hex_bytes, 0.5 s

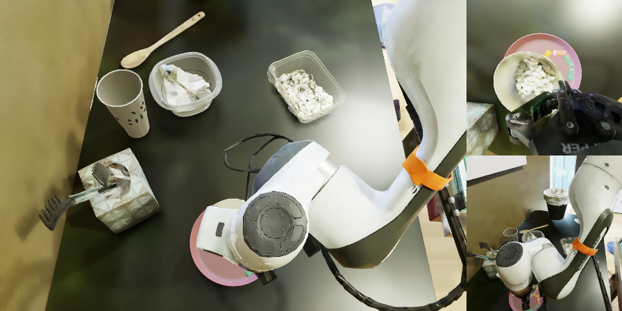R 25 725 153, -5 99 12, 50 13 -86, 5. Camera 817, 0 89 45, 100 0 0

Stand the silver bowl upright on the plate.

7E28628AF8147F37F2FF1
